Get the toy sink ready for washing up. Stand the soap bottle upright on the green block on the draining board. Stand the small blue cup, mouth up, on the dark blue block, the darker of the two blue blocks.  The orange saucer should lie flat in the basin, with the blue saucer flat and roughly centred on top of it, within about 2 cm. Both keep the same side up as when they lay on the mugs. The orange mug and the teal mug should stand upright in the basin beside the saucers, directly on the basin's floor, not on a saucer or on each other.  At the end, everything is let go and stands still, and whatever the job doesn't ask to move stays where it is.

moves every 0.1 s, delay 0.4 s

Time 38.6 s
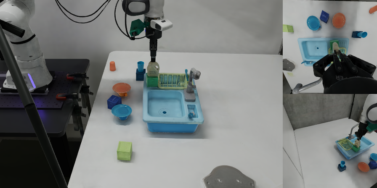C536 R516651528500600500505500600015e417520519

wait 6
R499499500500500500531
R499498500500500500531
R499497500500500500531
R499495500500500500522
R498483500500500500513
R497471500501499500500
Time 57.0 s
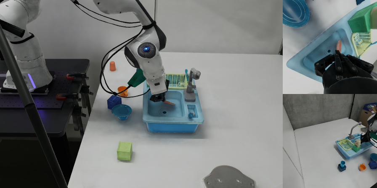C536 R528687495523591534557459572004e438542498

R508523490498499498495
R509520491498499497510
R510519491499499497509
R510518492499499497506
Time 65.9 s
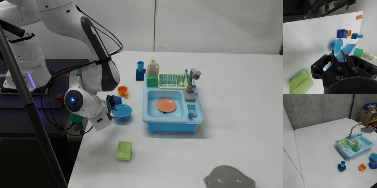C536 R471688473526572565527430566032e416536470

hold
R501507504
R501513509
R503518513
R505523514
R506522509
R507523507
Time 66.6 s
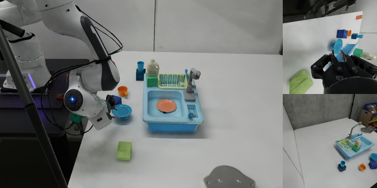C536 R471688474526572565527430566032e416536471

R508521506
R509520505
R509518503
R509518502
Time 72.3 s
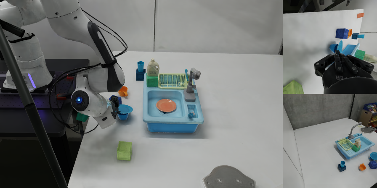C536 R476692482528570565526429565005e419538471

R539461516493500505495
R539476514492501505495
R543492509490502506495
R548502504489503506495
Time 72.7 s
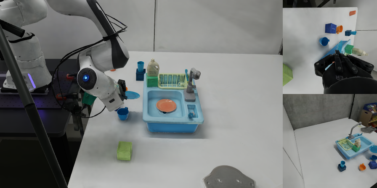C536 R485672484528571564527430566005e413527481

R552508502488503506495
R556512501487503506495
R557515501487503506495
R555515501488503506495
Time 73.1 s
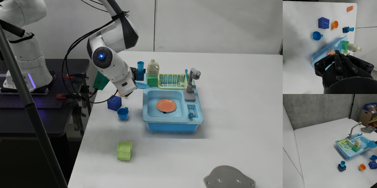C536 R496663489526576559530435570005e413523489

R545514499490503505495
R539517497492503504495
R532518495493503503495
R529519494493503503495
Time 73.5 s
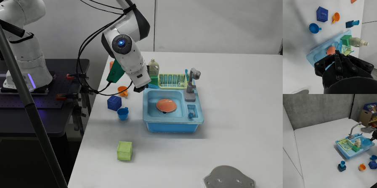C536 R509664491522584550535445576005e418525492

R526518495494502502495
R524516496494502502495
R522514497495501502495
R520513497495501501495
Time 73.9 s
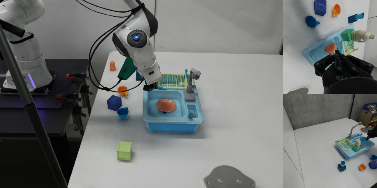C536 R518666492520588544539452579005e424528494

R519512497495501501495
R519512497495502501495
R517511497495502501495
R515509498496501501495
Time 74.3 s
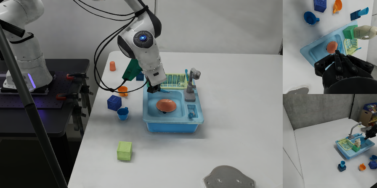C536 R522669492519589541540455580005e427531494

R513508497496501500495
R511507497497501500495
R510506496497501500495
R510506497497500500495
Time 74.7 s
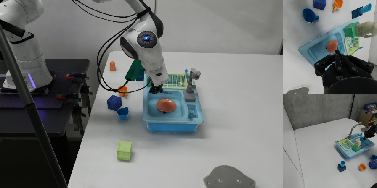C536 R524671492518590539541457580005e429533495

R509505498
R507504500
R504503500
hold
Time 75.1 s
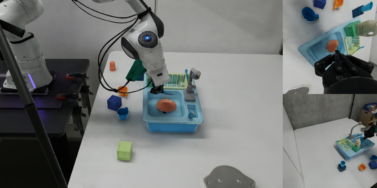C536 R525671492518591538542458580005e430534495

hold
R498498499
R498498500
R498498500
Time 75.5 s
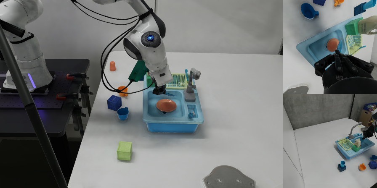C536 R527673492518591536542459581005e432535495

R498498501
R498498501
R498498501
R498498501
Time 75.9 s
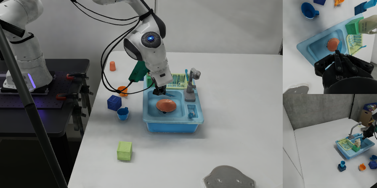C536 R527673491518591536542459581005e432535495

R498498501
R498498501
R498498501
R498498501
R498498501
R498498501
R498498501
R498499501
R498499501
R498500501
R498500501
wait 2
R500510503
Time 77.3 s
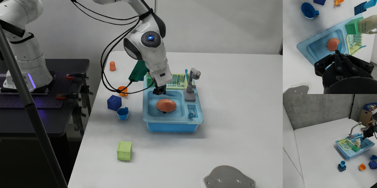C536 R527673491519591536542459581005e432535495

R501520506
R502528507
R505535506
R507536503
R508535500
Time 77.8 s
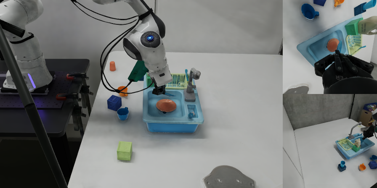C536 R526673492518591537542459581005e432535495

R510531497
R512527495
R514525494500502497495
R514524494500502497495
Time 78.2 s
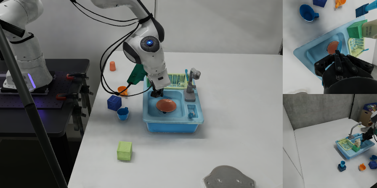C536 R524679495516592537542460581005e434538495

R514524494500502497514
R513524494500501497500
R513524495500501497500
R513523495500501497495
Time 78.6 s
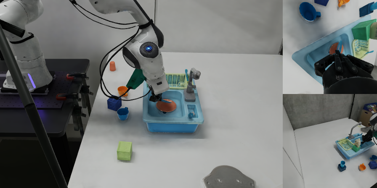C536 R523685494516592536542460582005e436541493

R514521495500502497491
R514520495501502497504
R513520496501502497510
R513520495500501497507
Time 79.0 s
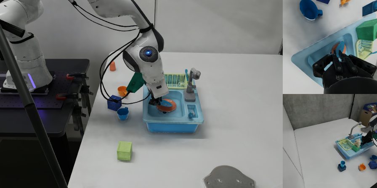C536 R523689493516592536542461582017e437543492

R513517496500501497500
R513515497500501497500
R513512497500502497500
R513511497500502497500
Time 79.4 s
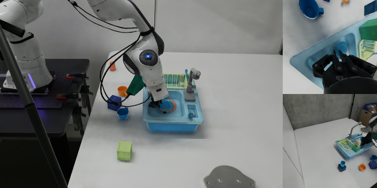C536 R523692493516592537542460582020e438545491

R513511497500502497500
R512511497500502497500
R510511498
R507509498
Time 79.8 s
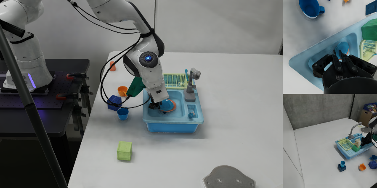C536 R523693492516592537542460582020e439547491

R505505499
R503501500
R501498500
R499497501
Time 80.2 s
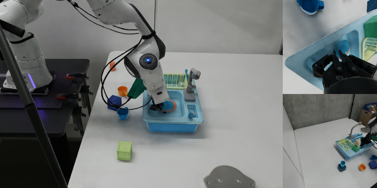C536 R525695492518591537542459581020e440548490

R498497501
R498497501
R497497500
R497497500
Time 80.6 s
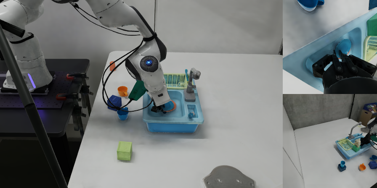C536 R527696492519591537542459581020e441550490

R497497500
R497497500
R497497500
R497498500
R497498500
R497499501
R497499501
R497500500
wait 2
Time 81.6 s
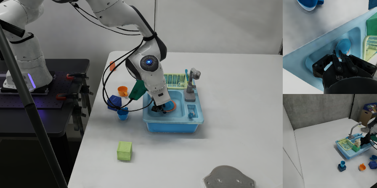C536 R527696492519591537542459581020e441550490

hold
hold
hold
R498484498
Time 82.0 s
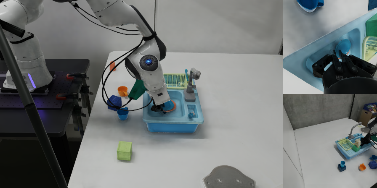C536 R526696492519591537542459581020e440549490

R496468496499499501500
R482451505496498501500
R467440516493496503500
R456445525492495504511
R450454529491495505511
R450463528491496504508
R461477518492498503500
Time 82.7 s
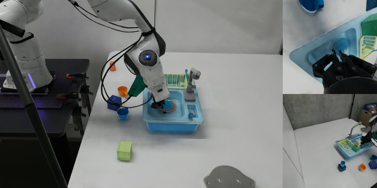C536 R526689491520592535541460582020e437544492

R461487516492498503519
R460493516492498503519
R458497518492497503516
R467497515493498502507
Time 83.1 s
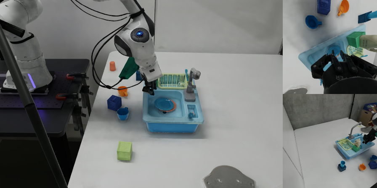C536 R516676498516594530538466586031e429531500

R469502518493498502518
R470506520493498502519
R468511524493498502515
R475509520494498501506
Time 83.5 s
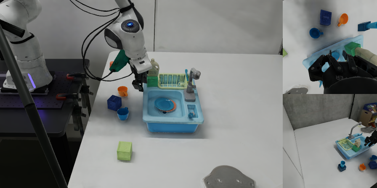C536 R503674505513596525536472589050e422524506

R478511524494498501518
R480512528493498502519
R479515533493498502517
R485512528494498502508
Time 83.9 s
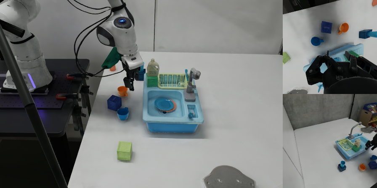C536 R493676510510598519534478591069e419522510

R486514530493498502500
R488516531493498503500
R489518533492499503500
R492518530493499502500
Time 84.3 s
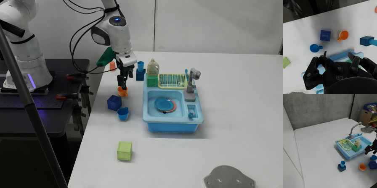C536 R485680518507599514532484593087e420521515

R496521526494499502500
R499522519495499501500
R501523514495499501500
R503522511496499501500
